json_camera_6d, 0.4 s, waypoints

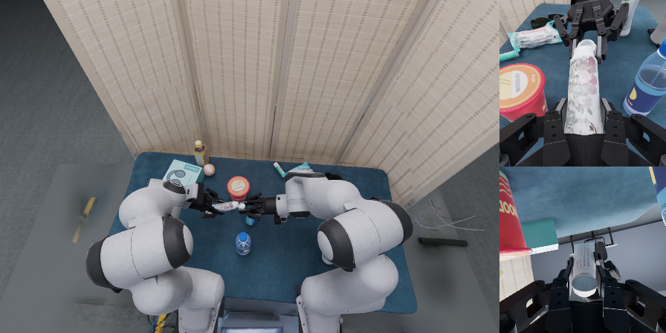R -30 179 1150, -96 10 27, -12 72 -68, 28. L -125 180 1163, 80 30 51, 0 86 -52, 38. Camera 1253, 1 -52 -85
{"right": {"position": [-0.030, 0.179, 1.150], "rotation": [0.261, 0.684, 0.681, -0.117, 0.723, -0.681], "gripper": 0.028}, "left": {"position": [-0.125, 0.180, 1.163], "rotation": [0.596, -0.418, -0.686, 0.005, 0.856, -0.517], "gripper": 0.038}}

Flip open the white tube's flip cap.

{"right": {"position": [-0.036, 0.183, 1.158], "rotation": [-0.129, 0.674, 0.727, -0.092, 0.722, -0.686], "gripper": 0.000}, "left": {"position": [-0.129, 0.180, 1.165], "rotation": [0.603, -0.420, -0.679, 0.015, 0.856, -0.516], "gripper": 0.000}}
